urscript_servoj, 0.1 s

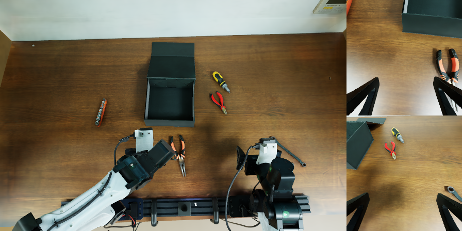R joints -1 1 10 -44 -5 0, 189 -238 113, 82 8 -57, 6 -100 -5, 97. L joints -50 61 36 -46 -26 -50, 191 132 111, 51 6 -86, 8 -100 -2, 82. Camera 23 35 914, 35 0 -94, -3 -100 -1
servoj([-0.0187, 0.0137, 0.1735, -0.7728, -0.0901, 0.0010]) # right
rq_move(0) # right
servoj([-0.8739, 1.0728, 0.6226, -0.7943, -0.4496, -0.8770]) # left
rq_move(39) # left

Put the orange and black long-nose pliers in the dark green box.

servoj([-0.9548, 1.2379, 0.7434, -0.8177, -0.4287, -1.0466]) # left
rq_move(41) # left
